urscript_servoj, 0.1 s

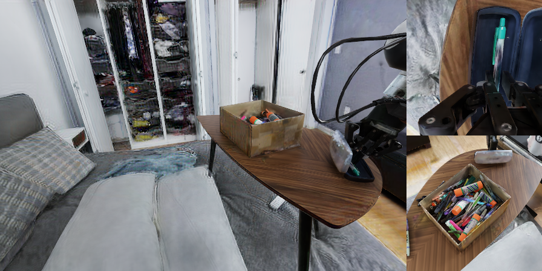R joints -8 -27 -10 -163 30 142 -4, 377 -53 26, 24 31 -92, 53 75 39, 18. Camera 47 463 315, 88 -26 -40, -31 -95 -4
servoj([-0.1366, -0.4738, -0.1754, -2.8522, 0.5272, 2.4784, -0.0653])
rq_move(203)

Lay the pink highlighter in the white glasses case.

servoj([-0.1697, -0.5229, -0.1712, -2.8433, 0.4824, 2.4186, -0.0360])
rq_move(187)
